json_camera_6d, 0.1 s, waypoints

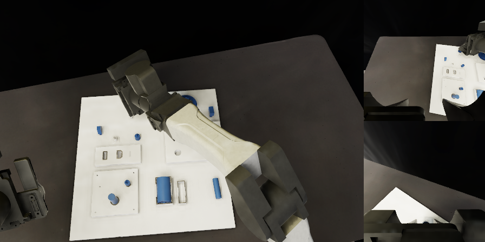R -131 -59 824, -52 -33 79, 79 -54 30, 35. L -288 137 542, -17 -30 94, 97 -21 11, 74. Camera 754, -1 -45 -89
{"right": {"position": [-0.131, -0.059, 0.824], "rotation": [-0.328, -0.775, -0.540, 0.787, -0.541, 0.298], "gripper": 0.035}, "left": {"position": [-0.288, 0.137, 0.542], "rotation": [-0.162, -0.931, -0.327, 0.971, -0.209, 0.114], "gripper": 0.074}}

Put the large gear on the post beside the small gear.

{"right": {"position": [-0.116, -0.077, 0.789], "rotation": [-0.318, -0.764, -0.561, 0.789, -0.541, 0.290], "gripper": 0.035}, "left": {"position": [-0.288, 0.137, 0.542], "rotation": [-0.163, -0.932, -0.325, 0.971, -0.209, 0.114], "gripper": 0.074}}
